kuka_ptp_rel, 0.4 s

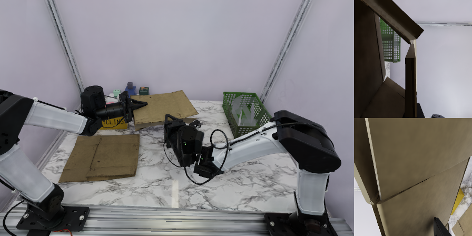R joints 73 115 64 50 51 92, 276 50 219, 93 37 0, -1 2 -100, 39. L joints -20 89 39 48 44 -90, 349 149 236, 44 -90 -3, 4 -1 100, 2. Camera -207 31 640, 77 -2 -64, 1 -100 5

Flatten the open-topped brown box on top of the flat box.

R: PTP_REL {A1 -0.04, A2 -1.13, A3 0.56, A4 -1.45, A5 -0.12, A6 0.06}
R: GRIP(13.5)
L: PTP_REL {A1 0.01, A2 0.17, A3 0.09, A4 0.16, A5 0.02, A6 -0.06}
L: GRIP(0.0)
